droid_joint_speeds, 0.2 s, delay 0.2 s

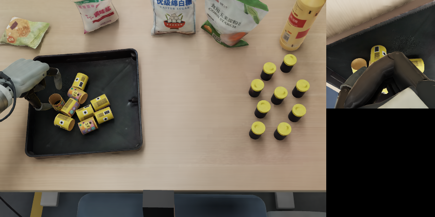R joints 11 -66 5 -88 -89 81 10, 371 -346 248, 36 72 -60, 84 3 54, 105, tips -26 64 141, -33 159 141, -32 75 86, -48 77 74, -62 75 62. L joints -35 -81 3 -72 80 47 -13, 384 282 57, -12 -42 -90, 95 -32 3, 44, tips 3 90 125, 20 129 145, 21 76 82, 37 80 72, 54 79 61. Camera 6 -17 867, 39 3 -92, 2 -100 -3

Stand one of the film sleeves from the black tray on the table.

[0.00, 0.00, 0.00, 0.00, 0.00, 0.00, 0.00, 0.00, 0.000, 0.000, 0.000, 0.000, 0.000, 0.000, 0.000, 0.000, 0.000, 0.000, 0.000, 0.000, 0.000, 0.000, 0.000, 0.02, -0.10, 0.02, 0.14, 0.05, 0.02, -0.06, 0.59, 0.000, 0.000, 0.000, 0.000, 0.000, 0.000, 0.000, 0.000, 0.000, 0.000, 0.000, 0.000, 0.000, 0.000, 0.000]
